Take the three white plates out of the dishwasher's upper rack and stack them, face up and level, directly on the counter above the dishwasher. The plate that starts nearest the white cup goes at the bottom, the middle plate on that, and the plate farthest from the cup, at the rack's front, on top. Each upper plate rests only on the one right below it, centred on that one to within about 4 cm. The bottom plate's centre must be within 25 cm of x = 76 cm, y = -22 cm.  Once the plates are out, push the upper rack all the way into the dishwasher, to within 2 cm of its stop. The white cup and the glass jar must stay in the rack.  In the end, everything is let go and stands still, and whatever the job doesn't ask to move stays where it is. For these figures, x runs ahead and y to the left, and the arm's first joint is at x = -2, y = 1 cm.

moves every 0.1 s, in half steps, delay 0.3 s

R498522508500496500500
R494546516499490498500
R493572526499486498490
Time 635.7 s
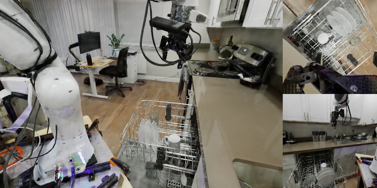C526 R535539399492598518442481579084e428461345

R490588533499480498490
R490594535497478499492
R491594537499478498495
R491592537499478498494
R491592537501478497495
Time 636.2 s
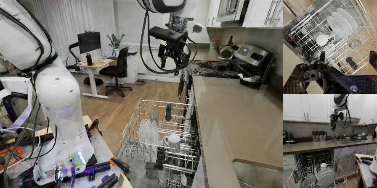C526 R534549401491598517438482576074e430460346

R489592538501478497494
R489592538501478497494
R490592540501478497495
R490592540502478499494
R490592540500478500494
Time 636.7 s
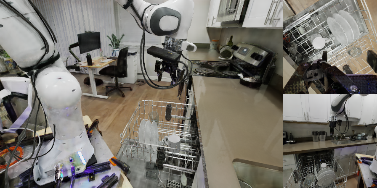C526 R532566407490599513429484568065e436460350

R492592539500478500495
R493594540499478498494
R493594540501478497494
R493594540502478499495
R492596539502478499494
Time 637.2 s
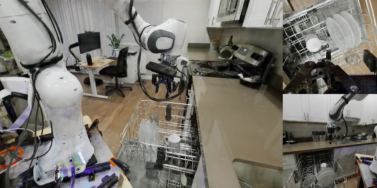C526 R530583413490599510420486559056e444461358

R492596539500478500494
R492596539499478498494
R493596540499478498492
R496596541499478498494
R496596541500478500495
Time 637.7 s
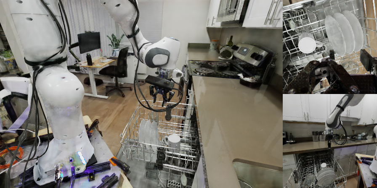C526 R527601420489599508414487549045e453463368

R499592543500478500494
R504584543502480499494
R507574541502484499495
R508562535502486499500
R510548530502488499500
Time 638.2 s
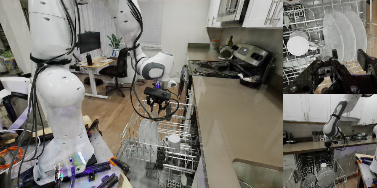C526 R524618425489599504408488537034e462469379

R510538527502490499500
R509530525502492499500
R508526523503492501500
R507522522503494501500
R509520521503494501500
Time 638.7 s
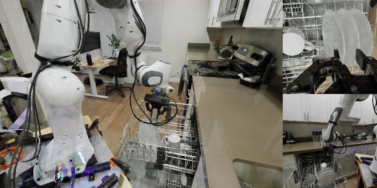C526 R524629428489599502405489531031e468474386

R509520521503494498500
R509520521503494498500
R506516517
R505512516
R507506515
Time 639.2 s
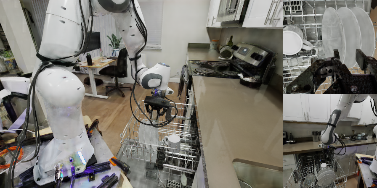C526 R523633430489599502405489528031e470477389

R509502513
R509500513
R509500513
R508500512
R504502507
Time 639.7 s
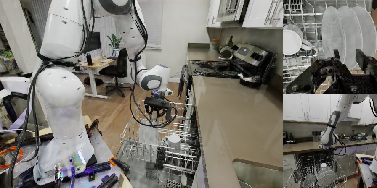C526 R523634431490599502404490527031e471478390

R502502503
hold
hold
hold
hold
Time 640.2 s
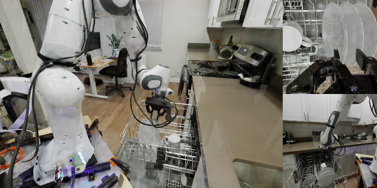C526 R524634432490599503404490526031e471479391

R492520505
R486542511
R483564511
R485574507
R492572505
R498562504
R500550504
R504538502
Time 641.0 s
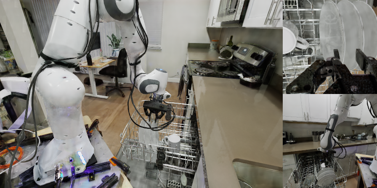C526 R521642434490599503404490526031e474482394

R504530502
R504524502
R504520502
R503520501
R503520501
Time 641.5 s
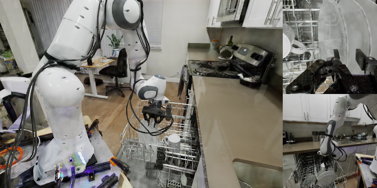C526 R520651434490599502404490526031e478489398

R503516501
R503510501
R503506501
hold
hold
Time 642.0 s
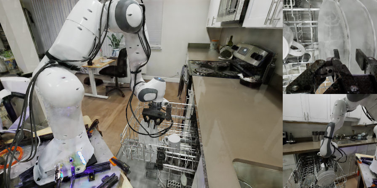C526 R520654434490599502404490526031e480491399

hold
hold
hold
hold
hold
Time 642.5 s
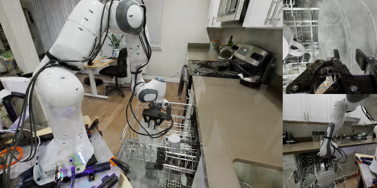C526 R521655434490599503404490526031e481492399

R498500501500500500469
R500500500500500500469
R499500498500500500471
R499500498500500500480
R499500498498500501489
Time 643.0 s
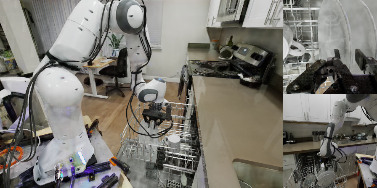C526 R521655434490599503404489526025e481492399

R503498498500500500493
R503498498500500500493
R503498498500500500493
R503498498
R503498498
R503498498
R503498498
R499474498
R494450499
R485404503
R476358504
R469322503498500497493
R467348500
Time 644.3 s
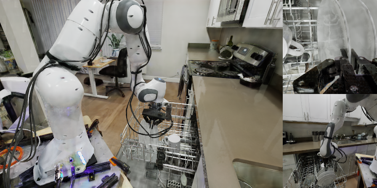C526 R520654435489599503404489526007e480490398

R459344496496502493493
R474358489493504481493
R487362484487504468493
R499376484485504458493
R502388489486506452493
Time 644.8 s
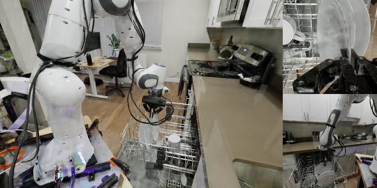C526 R520632438492600504403491525008e468477391

R506402491488506448493
R511410495490506447493
R515414497492504448493
R518414498492504448493
R523410495491506446493
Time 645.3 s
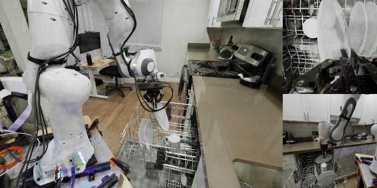C526 R526613436520598492405522523008e455468383

R528406496490506444493
R545406500491504442493
R562406503490504440493
R579422504492502448493
R589438505494502454493
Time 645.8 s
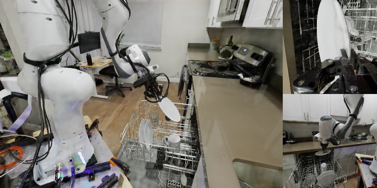C526 R532601434550585484417552520008e450465378

R598450504496500460493
R576466508497500469493
R579480508498500475493
R585490510499500477493
R598492508499500477493
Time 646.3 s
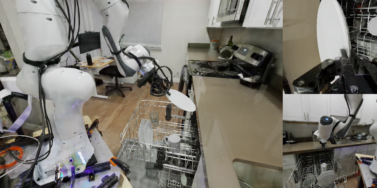C526 R546591432570568479434573517007e450465378

R585494510500498481493
R587500513502498484493
R589502516503496486493
R598504515502496484493
R585502517501496487493
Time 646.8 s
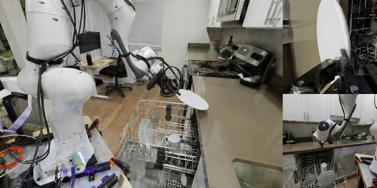C526 R560590429576560476442580515007e454468385

R586504516501496487493
R590504518503496486493
R599504517502494484493
R584502520503494486493
R587504517503494486493
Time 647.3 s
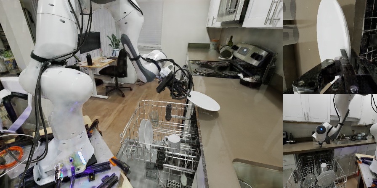C526 R575592427578557474445582514007e460474392

R586502518503496486493
R584500520503496486493
R578500521502494489493
R563498524503494491493
R553496523503494491493
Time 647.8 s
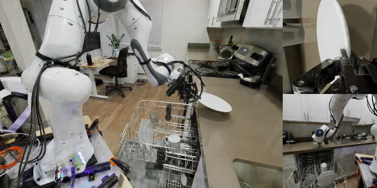C526 R589594426581552474449585513007e466480398

R546494523503494491493
R539492523503494491493
R534492523503494491493
R531492523505494492493
R530492521505494492493
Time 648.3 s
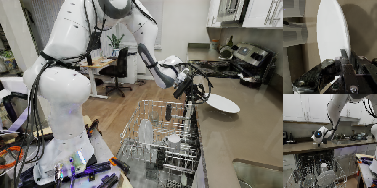C526 R599596425582550473452587512007e471486401

R530490521505496492493
R527490520505496492493
R521490522505496492493
R514490522506496494493
R510490522506496494493
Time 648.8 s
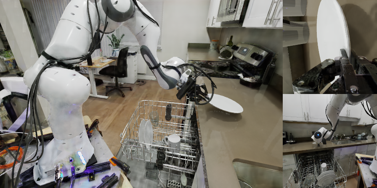C526 R603596425583549473453587512007e473488402

R510488522506496494493
R509488521506496494493
R509488521506496494493
R506488517504496495493
R503492512
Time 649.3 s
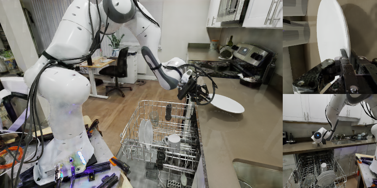C526 R604596425584548473453588512007e474489403

R500496507
hold
hold
hold
hold
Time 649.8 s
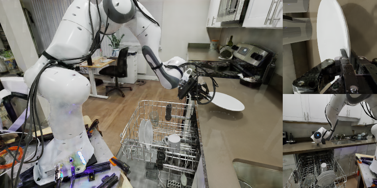C526 R606595427585547476455588513007e474489403

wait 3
R499514498
R499528498
R500540500
R501542502
R503540505
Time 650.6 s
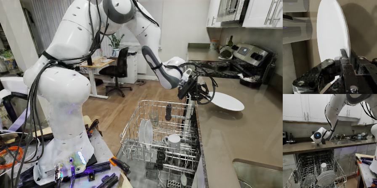C526 R605595428585546476455589513007e474490404

R504530507
R505524508
R505522508
R503522508
R503522508
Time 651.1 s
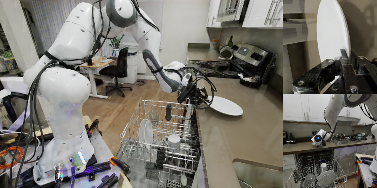C526 R605602427585546475455589512007e475493406

R502522506
R502516506
R502512506
R502506506503498501514
R502504506503498501509
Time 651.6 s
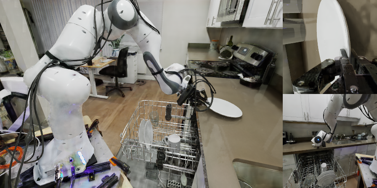C526 R605605427585546475456589512007e476496408

R502504506503500501509
R499506503
R498510501
R497510499
R499508498
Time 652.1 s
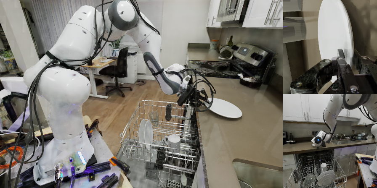C526 R606605428586545476456589512016e476496408

R499506498
hold
hold
hold
hold
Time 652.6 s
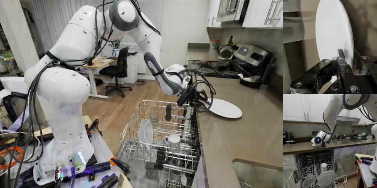C526 R606606428585546477456589513016e477496407

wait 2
R487496501
R473494506
R459492510
R445488511
R422476512
R403466512
R404464507
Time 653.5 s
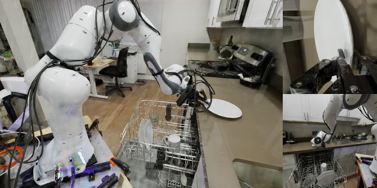C526 R604607430586546477455589513016e476496408

R394474502502502511500
R385490496506502520500
R383502488505502526500
R379516485506502534500
R377528487507500543500
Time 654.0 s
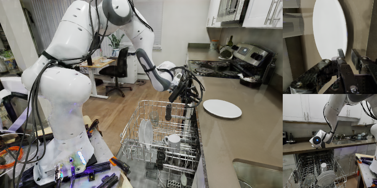C526 R593603435586547478455588514016e470490407

R389530486507498541500
R391532487508496542500
R389536486509496544500
R398534485508496542500
R394534487508496542506
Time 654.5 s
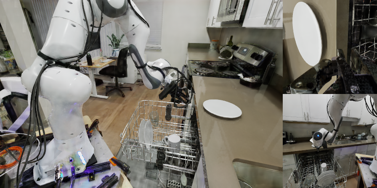C526 R577607436575562479441578519016e466483402

R390534488509496544506
R398530490509496540500
R394532490510496541500
R391532490511496543500
R398530490511496538500
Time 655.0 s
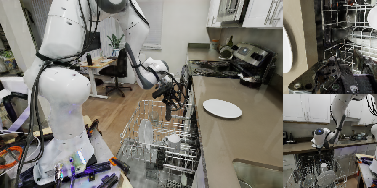C526 R562615436558580483424560523022e467479396

R397530488512494540500
R393532488512494540500
R400528489509494537500
R397528488511494538500
R395528489512496540500
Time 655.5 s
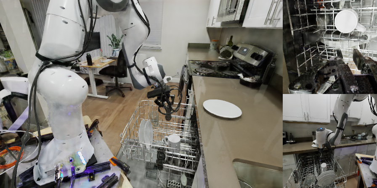C526 R547622437537592489412539527022e468477391

R404524488511496536500
R409524488510496534505
R416522485508494531505
R421522484507494526500
R430520483505496523500
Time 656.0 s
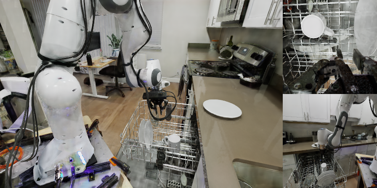C526 R531629438514599496405515528023e472477386

R441518483502496518500
R450518485501496516500
R455518486500496514500
R457518485500496514500
R459518484500496514500
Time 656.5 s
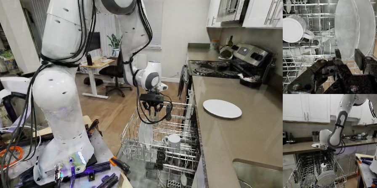C526 R521631438500600502404500528027e475477382

R460518483499498513500
R461518484499498513500
R463516483498498511500
R469514485497496509500
R473510484497496507500
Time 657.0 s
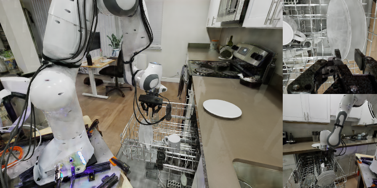C526 R517633438494600504404493528027e477477380

R477508484497496507500
R480508484496496505500
R480508484496498505500
R480508484
R482506488
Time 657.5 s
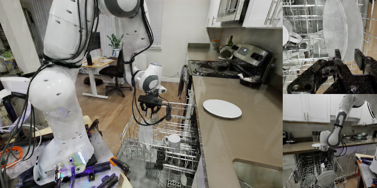C526 R516634438491600504404491527027e478478380

R486504490
R492502495
hold
hold
hold
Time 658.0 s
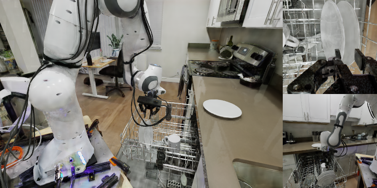C526 R513635436489599503404489527027e478478380

hold
hold
R503498498
R503498498
R503498498
R502520499
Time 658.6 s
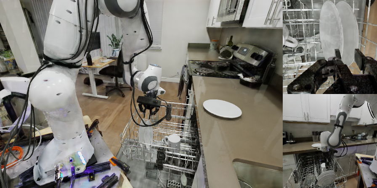C526 R513635437489599503404489526027e478478380

R500542500
R497564502503500501500
R495576508
R497578509
R500572512
R507554515
R508546516
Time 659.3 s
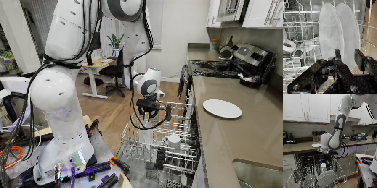C526 R511641435488599502404488527027e480481383

R510540515
R510538515
R509536513
R507536515502498499500
R506536513
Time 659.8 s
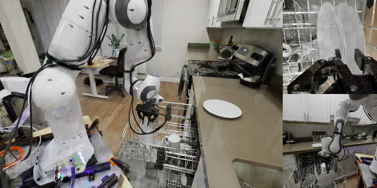C526 R510648435487599503404487527027e485486386

R506536513
R508530512
R509524513
R509520513
R509516513
